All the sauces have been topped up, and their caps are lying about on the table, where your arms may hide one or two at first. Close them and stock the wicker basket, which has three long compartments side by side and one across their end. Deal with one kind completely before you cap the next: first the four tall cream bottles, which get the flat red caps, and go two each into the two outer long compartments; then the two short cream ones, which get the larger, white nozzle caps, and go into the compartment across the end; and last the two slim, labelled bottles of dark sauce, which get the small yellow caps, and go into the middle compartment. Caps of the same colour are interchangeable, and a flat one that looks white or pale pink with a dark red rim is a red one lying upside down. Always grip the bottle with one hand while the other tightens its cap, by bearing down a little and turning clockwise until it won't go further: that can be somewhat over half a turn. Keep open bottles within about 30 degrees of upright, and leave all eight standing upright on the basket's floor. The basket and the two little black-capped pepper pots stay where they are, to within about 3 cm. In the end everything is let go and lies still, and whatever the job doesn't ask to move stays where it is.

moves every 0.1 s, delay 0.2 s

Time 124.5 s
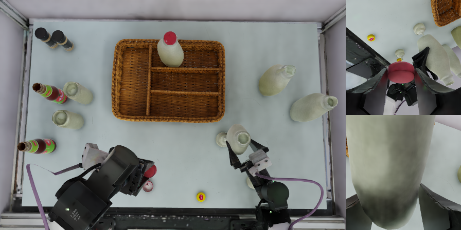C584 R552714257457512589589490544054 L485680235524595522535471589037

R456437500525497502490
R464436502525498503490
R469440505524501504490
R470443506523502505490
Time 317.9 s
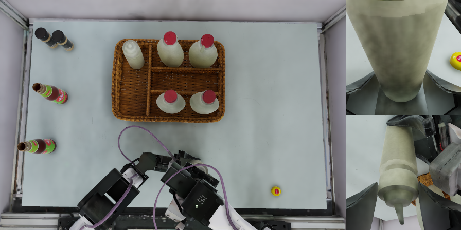C584 R522713229500600501415499552055 L526743230599506484484501401058

R502502499
R502502499
R501501500
R501501500
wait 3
R501506500500499499508
R501510500
R501511500
R501511500499523499500
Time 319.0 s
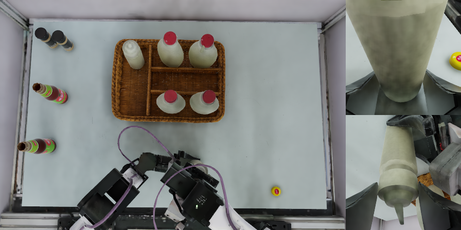C584 R522713229499600502415499552055 L526743230599506484484501401058

R501511500497547499500
R501511499497568499500
R501511499495579498500
R501510499496570499500
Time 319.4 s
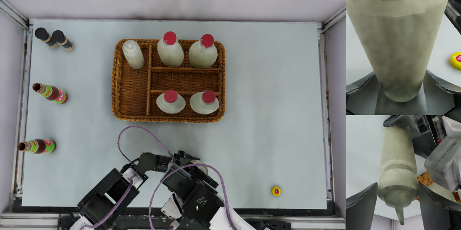C584 R522713229498600504432496573055 L526743230599506484484501401058

R501510498495558499500
R501510497495562499500
R501510497494571499500
R502509497494581500508
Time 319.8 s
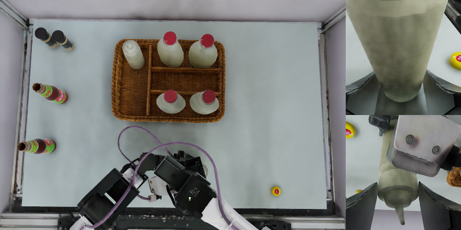C584 R521713229498600505485495599055 L526743230599506484484501401058

R502505496495585500500
R501503496496571500500
R501502496495557499500
R500501496495559499500
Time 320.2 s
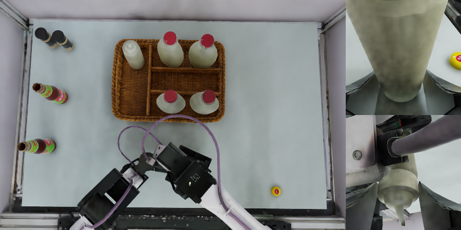C584 R522715230499600504556497583055 L526743230599506484484501401058

R500501496495568500500
R500500496495578500500
R499500496496583501500
R500500496496571501500
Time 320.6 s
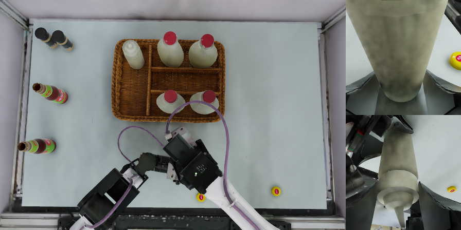C584 R522716231501600503593498537055 L526743229599506484484501401058

R500500497498557501500
R499499497498560501500
R499499497498569501500
R498499498498580502500 L501500503
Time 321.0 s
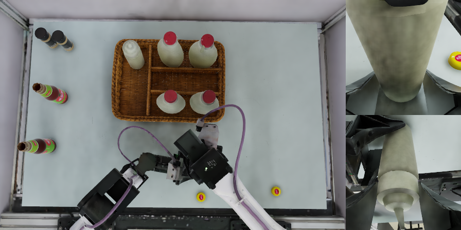C584 R523716230501600501598499478056 L525743229598505483483501402058

R499498502499587501508 L501500504
R502497504500575501500 L501500505
R503495503501561500500 L501500505
R504495504501541500500 L501500504
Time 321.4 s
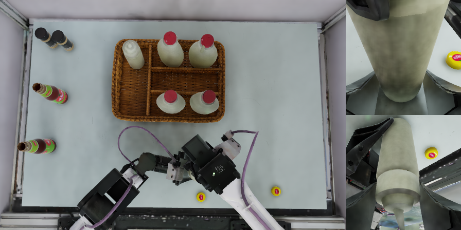C584 R521717228500600498555498417056 L525743228598505482482500402058

R504495503501525499500 L501500504
R504495503501513500500 L501500504
R503494502502507500500 L501500504
R503494502502504500500 L501500504
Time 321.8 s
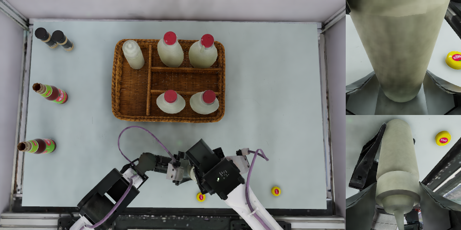C584 R522717228500600497533497406055 L525743228598505482482500402058

R503494502502503500500 L501500504
R503494502502502500500 L501500503
R503494502502502500500 L501500503
R502494502 L501500503
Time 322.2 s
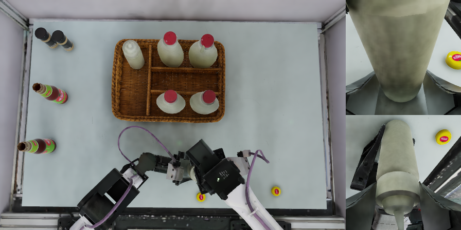C584 R522717228500600497531497405055 L525743228598505482482500402058

R502494502 L501500504
R502495502 L501500504
R502495502 L501500503
R502495501 L501500503
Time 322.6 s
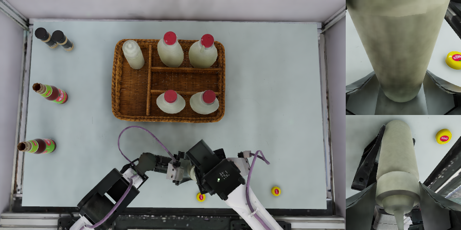C584 R522717229501600497529497404055 L525743228598505482482500402058

R501496501 L501500503
R501496501 L501500503
R501497501 L501500503
L501500503
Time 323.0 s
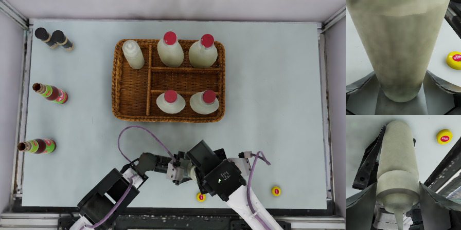C584 R523716229500600499528499404056 L525743229598505482482500402058

R498502500 L501500503
R498503500 L501500503
R497503500 L501500502
R497503500 L501500503
R497503500 L501500503
R497504500 L501500503
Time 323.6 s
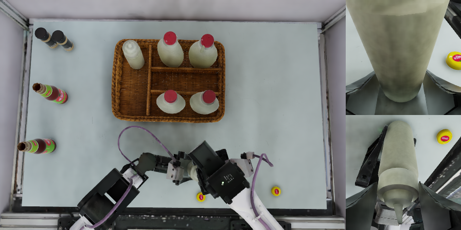C584 R523715229500600500528500404056 L525743229598505482482500402058

R497504500 L501500503
R497504500 L501500503
R498503500 L501500503
R498503500500500501516 L501500503
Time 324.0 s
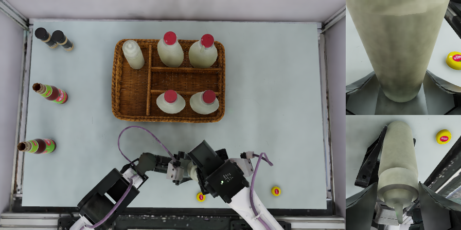C584 R523715229501600500529499404055 L525743229598505482482500402058

R498503500500500501516 L501500503
R498503500500500501512 L501500503
R499503499 L501500502
R500503498 L501500502
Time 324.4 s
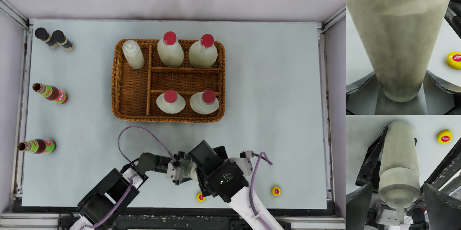C584 R523715230500600500529500404071 L525743229598505482482500402058

R500503497 L501500503
R501493496 L501500503501499500528
R501483496 L501500503501499500528
R503478497 L501499503502499500525
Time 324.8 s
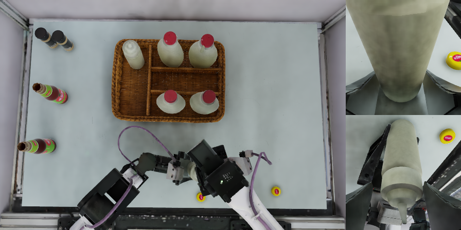C584 R522715230499600501529501404071 L525744229598506482482499402060

R504475499 L502492503503499497500
R506476496498499499500 L502492503502499498500
R509477493497498497500 L502492502502500498500
R509474495499493498500 L501490501500500500500
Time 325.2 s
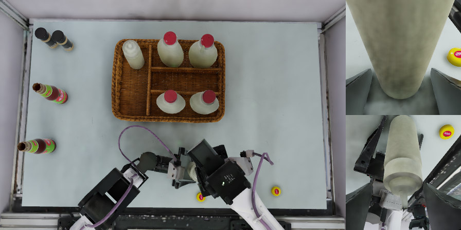C584 R522710230499600501529501404071 L525746229598508483483498402084

R509473498501489499500 L500489500498499503500
R522476502503484500500 L499478498497499505500
R535481505504480500500 L499467496498500505500
R547485501504477499500 L500457494501502504500
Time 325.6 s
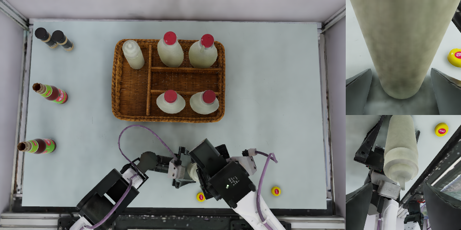C584 R523704230499600501537502407071 L525745229598511485485494401084

R551483494506475500500 L503448493505504501500
R544485487505477500500 L504454492506505499500
R543488483505477499500 L506457493507505497500
R539492484504479498500 L507459496508505496500
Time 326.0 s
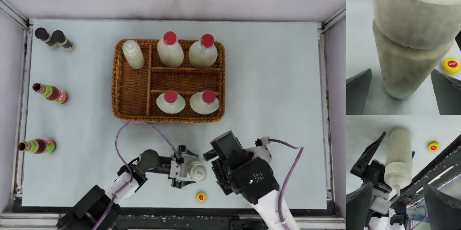C584 R538700232497600506554507416071 L523736229597519487489489401084

R537495484503481498500 L509457498509505494500
R528495487502485499500 L511456500510505492500
R523495488502488499500 L511460499510506491500
R519496488502490499500 L510466499510506491500
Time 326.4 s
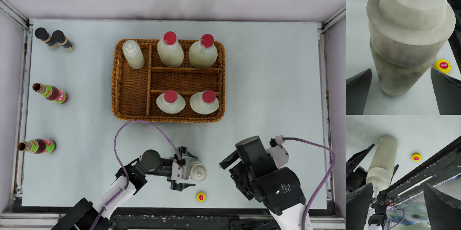C584 R547699229496600509565509425071 L523733228597522487490488401084

R518497488502492499500 L509469498509506490500
R517496489502493500500 L510467499510506490500
R515496491502495500500 L511466499510506489500
R512497492501496500500 L511466499510506489500
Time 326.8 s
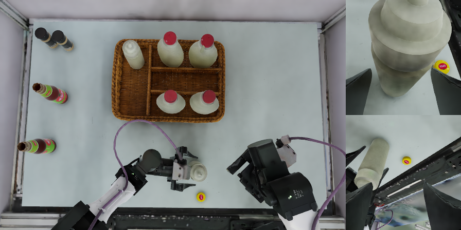C584 R552698228496599510571510430071 L523733228596524487489488401084

R510497492501496500500 L510467499510505489500
R510497492501497500500 L507473498508505491500
R511497492501497500500 L504482498506504493500
R509497493 L502492499503502497500
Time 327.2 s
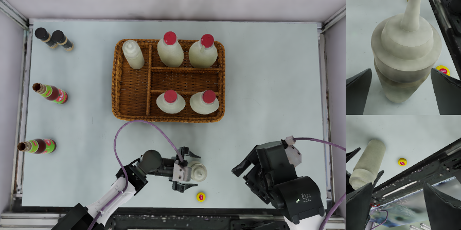C584 R555698227496599511573510433071 L525725229597517485486496401084

R506497493
R503498494 L500502500
R503498494 L500503500
R502498494 L500503500
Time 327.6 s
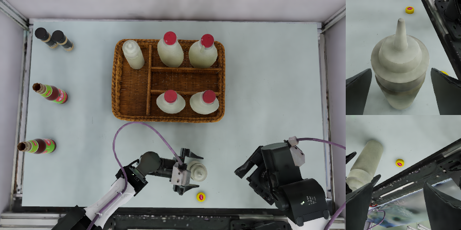C584 R556697226496599511574511434071 L526724228597515484484498401084

R502498494 L499503500
R502498495 L499503501
R502498497 L499503501
L499502501
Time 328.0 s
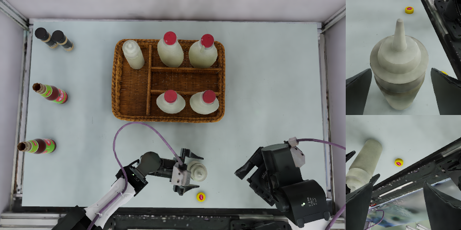C584 R557697225496599512574511434071 L526724228597515484484498401084

L499502501
L499503501
L499502501
L499502501
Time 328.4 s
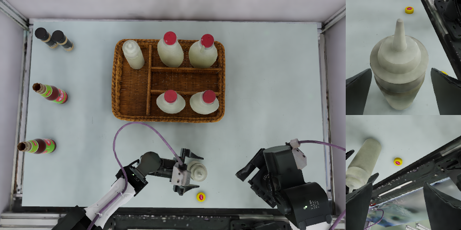C584 R557697225496599511574511434071 L526724228597515484484498401084

L499502501
hold
hold
hold
hold
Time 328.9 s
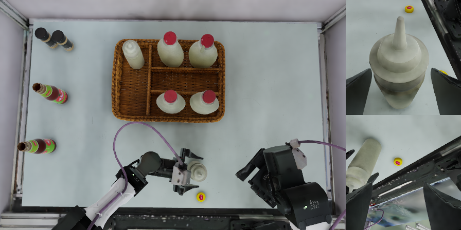C584 R557697225496599511574511434071 L526724228597516484484498401084

L500500500500500500460
L500500500500500500460
L500500500500500499466
L500500500500501499483
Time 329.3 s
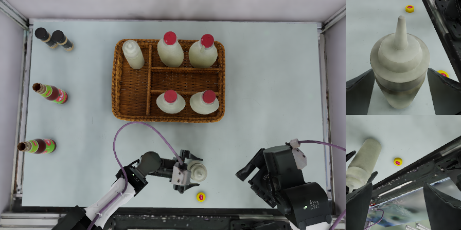C584 R557697225496599511574511434071 L526724228597516484484498401058

L500500499500501499483
L500500499500501499483
R498501499501496500500 L499497498498501501490
R497502498501492499500 L497493497496501503490
R494504494501485499500 L497479497496501503490
R492505490501480498500 L498464497497501503490
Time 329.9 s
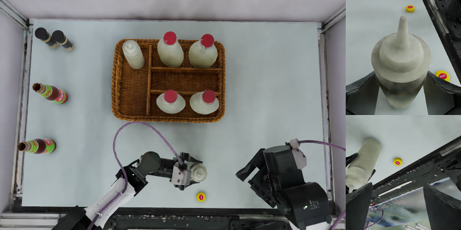C584 R557697225496599511575511435071 L526724228597516484484497401058

R489506488502476498500 L501450500499500500490
R488505488503474498500 L505438506504499496490
R491503492504479499500 L506443508506498494490
R491502492505478499481 L499455514505494496490
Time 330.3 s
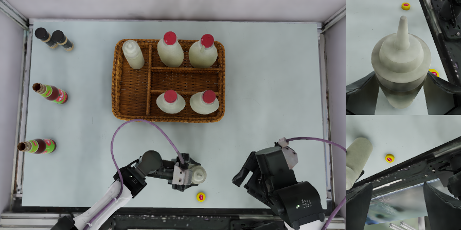C584 R555699221496600508587508451071 L525717227596521483485491402058

R490503491505477499481 L491466518503489498490
R489504490505474499486 L482469526502484499490
R489504490505473498500 L475465535503480498490
R492503494505479499500 L476466533504481497490
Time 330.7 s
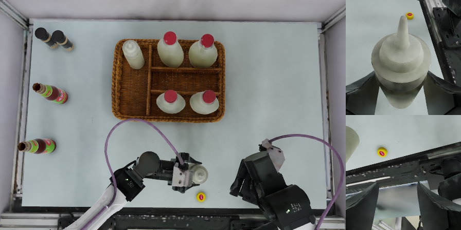C584 R552701217495600508596507472052 L523710230597522490491492401058

R492503494505480499500 L474469533503481497490
R493503494505480499500 L473473531502481498490
R493503494505481499500 L473477529501482498490
R492503494505480499500 L470476532502481498490
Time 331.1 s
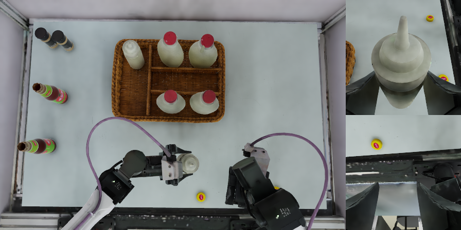C584 R549702214494600507600506495052 L514704240597523511512494401058

R493504494505480499500 L468474533503480498490
R493504495505480499500 L470475531503481498490
R493504495505480499500 L468474532503481497490
R493503495505479499500 L468472534504480497490
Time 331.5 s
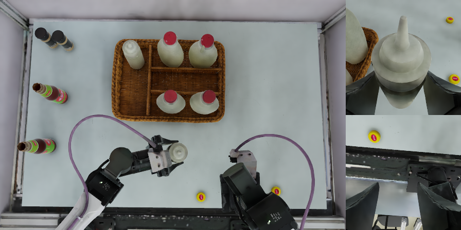C584 R546704210494600506599505514052 L505701249593525528530494405058

R493503496505480499500 L470471533505481496490
R493504495505480499500 L469468535506480496490
R492504495505480499500 L468465536507480496490
R493504495505480500500 L470463536508481496490
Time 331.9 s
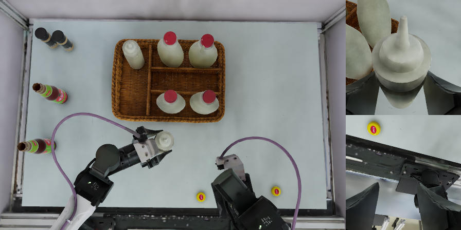C584 R545705208494600506595504530052 L497700256586528542545494411058

R492504495505480500500 L469461539509480495490
R492505496505479500500 L470458542510479495490
R492504496505480500500 L472457541511480494490
R491505496505480500500 L472457545511479494490
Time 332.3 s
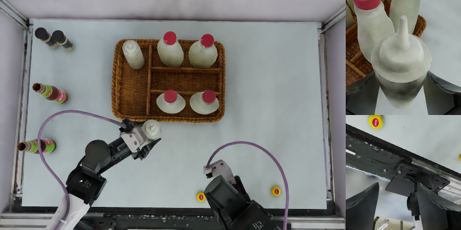C584 R543707205494600505587503548052 L487700265577530557561495421058

R491506496505479500500 L472460548511478494490
R491506496505480500500 L475463548511479495490
R491507497505480500500 L477466552511478495490
R490507498505479501500 L479466555512477494490
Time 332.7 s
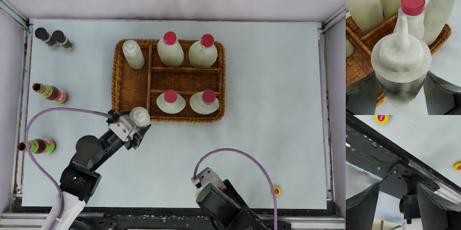C584 R540709202494600505576501565052 L479697274564530570574496433058

R490507499505481501500 L482463554513478494490
R489508499504479501500 L483462557514478493490
R488510499504478500500 L483461559515478493490
R489510500504480500500 L485460556516480493490
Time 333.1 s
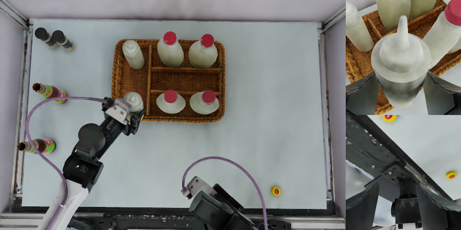C584 R538711200493600505562500578052 L474700286550533580585498448058

R487514501503477499500 L486463555516480493490
R485518503503475499500 L487465554516480493490
R483523505503472499500 L489464549516483493490
R481526506503470499500 L492463543516486493490
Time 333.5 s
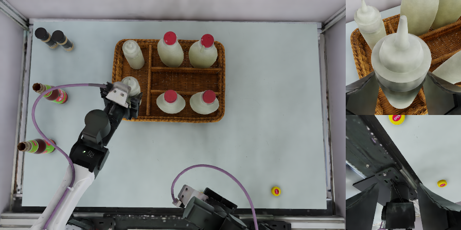C584 R536714199494600504545499589052 L471703298536533587592499462058

R481529509502469499500 L494459530515490493490
R479530511502469500500 L496455523516493493490
R480532511501470499500 L497453519516495493490
R482529510501473500500 L498453518516496493490
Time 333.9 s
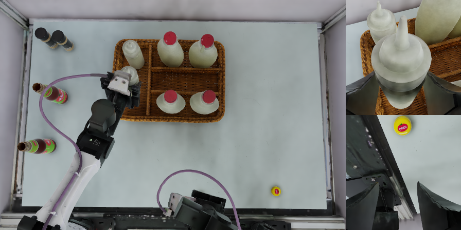C584 R532724201498600502515499599052 L469705304528533590595500470058

R484524508501477501500 L499455517515496493490
R487520507501481501500 L499455517515496493490
R488517505501484501500 L499457516514497493490
R490515503501487500500 L499467512512498495490
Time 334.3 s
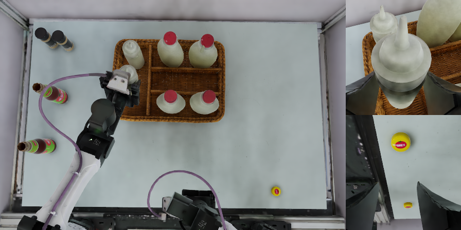C584 R530731203500600501497499600052 L469702305528530591596500471058

R492514502501489500500 L499479507508499496490
R494511501501491500500 L500489503505499498490
R495510501500492500500 L501495501
R496510501500493499500
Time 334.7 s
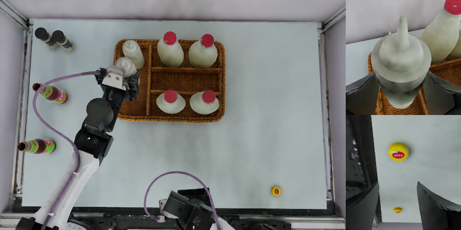C584 R529735204501600500486500599052 L469694309526519595596498474058

R496511500500493499500
R497509499500495500500 L501503498
R497506499500496500500 L501503498
R497502499 L501503498
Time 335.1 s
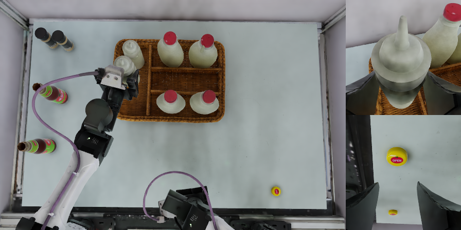C584 R528738205502600499482501598052 L469693309526518595596498474058

R497501499 L501503498
R496501499 L501503498
R497501499 L500503499
R497501499 L500504499
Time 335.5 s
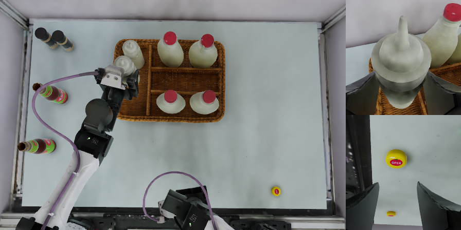C584 R528738205502600500480501598052 L469693309526518595596498474058

R498501499 L500503499
L501503499
L500503499
L500503499
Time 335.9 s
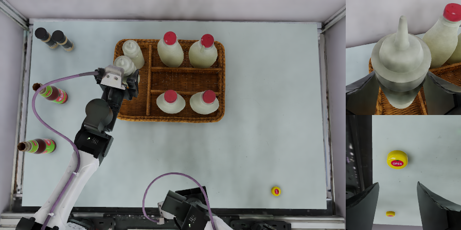C584 R527738204502600500479501598052 L469693309526518595596498474058

L500503499
L500503499
R496504500501501501500 L500506503501500500490
R492508499 L500509508503501499490
R491516498 L500520510503501499490
R492522498 L500530512
R496523499 L498537510
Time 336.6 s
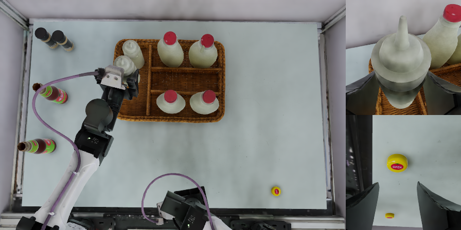C584 R526741204502600500477501597052 L469695310526516595597498474058

R497521501 L498537507
R497515502501502501500 L499532504503501499490
R497511502 L501528503504501499490
R497506502 L501526503504501499490
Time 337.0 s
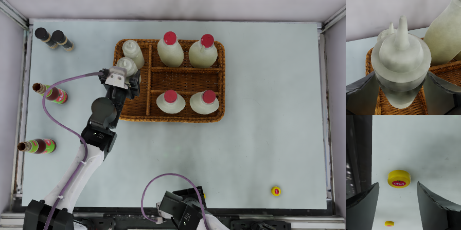C584 R526747203503600499477501597052 L468707312525519595597498475058

R499503501 L501524503504501499490
L501520502503501499490
L501516501503501499490
L501512501503501499490
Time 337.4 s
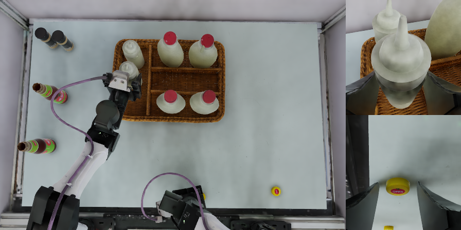C584 R525749203502600500477501597052 L468717312525518595597498475058

L500510501503501499490
L500510501
L500509501
L500509500
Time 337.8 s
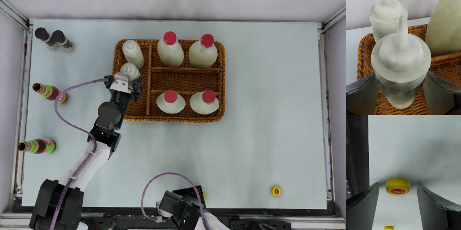C584 R525749203502600500478501598052 L468719312525517595597498475058

L500510500
L500512499500501500490
L500513499
L500511499
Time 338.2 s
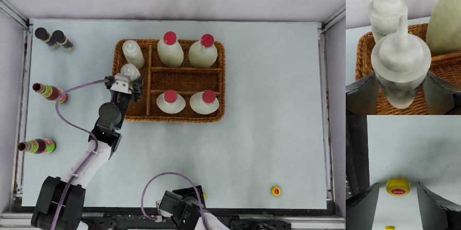C584 R525749203502600500479500598052 L469721312525516595597498475058

L500508499
L500506499
L500506499
L500506499
